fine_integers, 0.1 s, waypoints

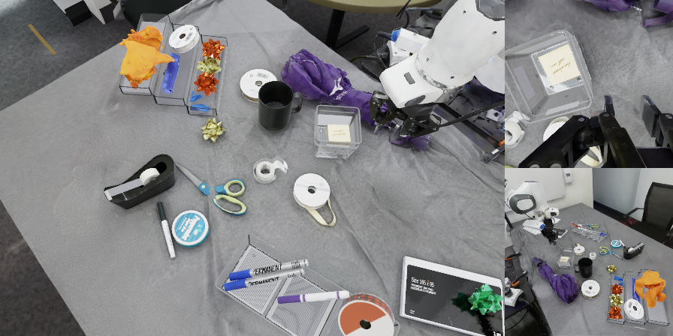R 416 -67 142, 1 -10 -99, -38 92 -10, 33. Camera 902 52 777, -31 -34 -89, -74 67 0
41616,-6726,14170,6095,-30680,1586,3250

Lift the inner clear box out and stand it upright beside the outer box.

41189,-10669,14150,8907,-30340,1666,2717
